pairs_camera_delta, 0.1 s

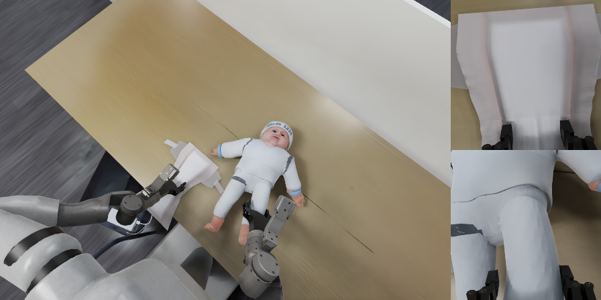R 103 187 742, 12 -33 94, 86 50 7, 59. L -187 120 920, 43 -24 87, 74 64 -18, 47. Camera 937, 0 -28 -96

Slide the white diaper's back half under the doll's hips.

R: position x=+0 y=+0 z=+0 rotation rx=+0.1 ry=+0.0 rz=+0.0 grip=-40 | L: position x=+5 y=+4 z=-2 rotation rx=+0.1 ry=+0.0 rz=+0.1 grip=-16
